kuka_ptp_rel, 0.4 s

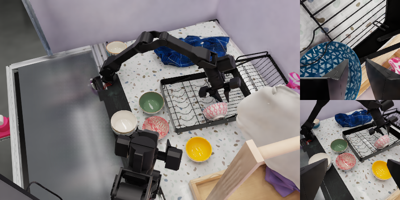R joints -8 25 84 -89 0 0, 35 -253 357, 50 70 -51, 82 -57 1, 83. L joints 16 133 111 -31 21 -96, 456 -71 101, 27 -61 -74, 73 -37 57, 23. Camera -89 -564 1065, 19 53 -83, 94 -34 0

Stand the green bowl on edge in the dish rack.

R: GRIP(83.2)
L: PTP_REL {A1 1.35, A2 -1.77, A3 4.03, A4 -6.28, A5 0.81, A6 1.16}
L: GRIP(23.7)
